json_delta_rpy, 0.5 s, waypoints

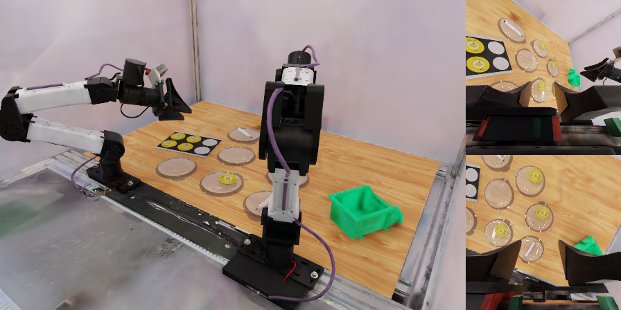R 280 -183 204, 64 28 -71, 42 -91 3, 87. L 203 166 209, 86 -40 -31, -11 -75 66, 54. Camera -532 -560 621, 71 51 -49, 59 -81 0

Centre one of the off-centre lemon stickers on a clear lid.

{"right": {"position": {"x": -18.5, "y": 50.5, "z": -39.7}, "rotation": {"roll": -4.2, "pitch": 7.0, "yaw": 5.0}, "grip": 0.94}, "left": {"position": {"x": -17.9, "y": -20.9, "z": -39.2}, "rotation": {"roll": -3.2, "pitch": 10.2, "yaw": 2.1}, "grip": 0.49}}
